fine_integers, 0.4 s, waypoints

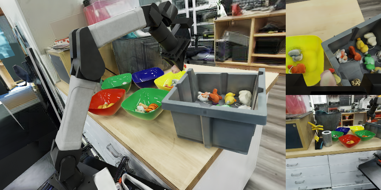R 487 -194 200, 52 -29 -81, -51 -86 -3, 34. Camera -103 -418 437, 71 52 -46, 48 -85 -22
48750,-19360,20044,27505,-7744,9093,3383

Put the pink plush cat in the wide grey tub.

44610,-24842,23009,28656,-3524,9418,3040
